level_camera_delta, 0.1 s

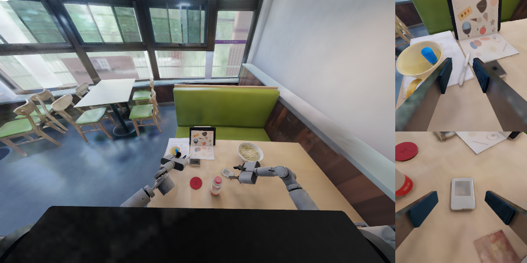R 273 779 395, -53 77 37, 57 0 82, 82. L -109 735 507, 26 59 76, 95 1 -33, 34. Base. Camera 843, 1 68 73, 100 -1 0

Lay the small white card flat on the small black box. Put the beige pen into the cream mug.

R500500500500500500499 L502536496501494500499 B500500500
